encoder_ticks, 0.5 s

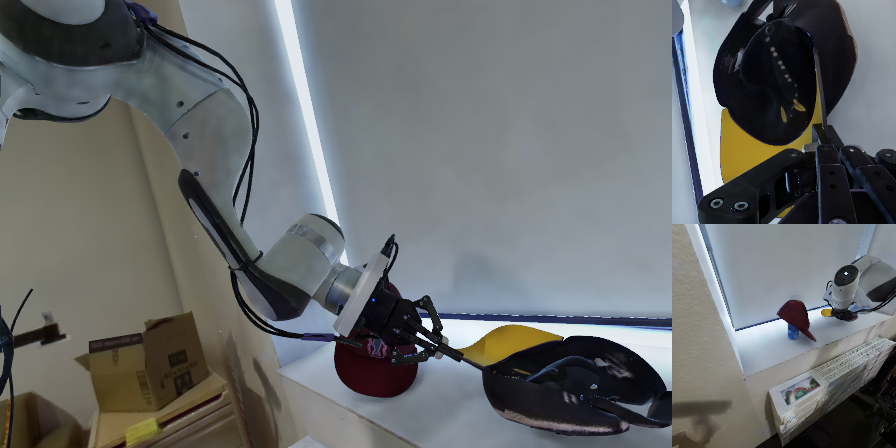R joints -20 21 9 -129 -88 134 23, 539 -243 120, 18 -75 -64, -56 46 -69, 1. Camera 40 -469 362, 79 61 1, 59 -76 -26
1817,2284,2147,578,1042,3569,2305,1

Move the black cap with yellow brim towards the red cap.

1826,2285,2154,581,1063,3534,2296,0
